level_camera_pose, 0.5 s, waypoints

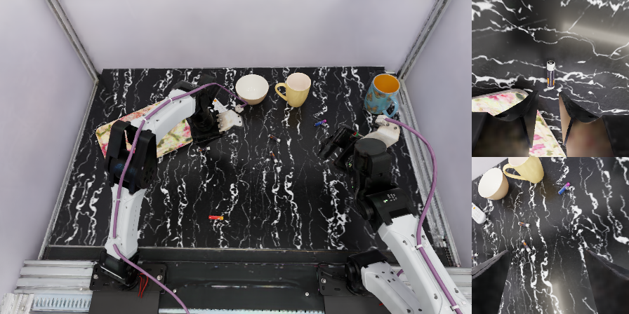R 239 732 443, 5 40 92, 89 40 -23, 86. L -139 899 580, 18 98 8, 17 5 -98, 26. Camera 952, -3 87 50, 100 4 0
R560683361505540592589540477086 L465725395518598508517505402026

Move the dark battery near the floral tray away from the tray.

L465728394520598504518500402027
